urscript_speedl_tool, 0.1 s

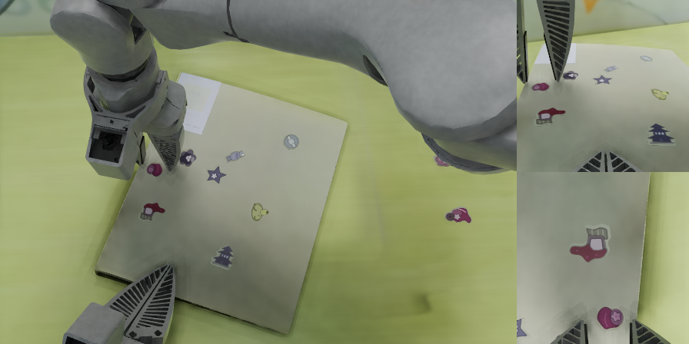R -134 773 482, 1 99 14, -98 -2 20, 31. L -111 790 322, 32 42 85, 94 0 -35, 0. Camera 817, 0 86 51, 100 0 0

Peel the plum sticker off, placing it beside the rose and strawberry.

speedl(in_tool([0.002, 0.005, 0.019, 0.00, 0.00, 0.00]), a=5) # right
rq_move(191) # right
speedl(in_tool([0.000, 0.000, 0.000, 0.00, 0.00, 0.00]), a=5) # left
rq_move(255) # left
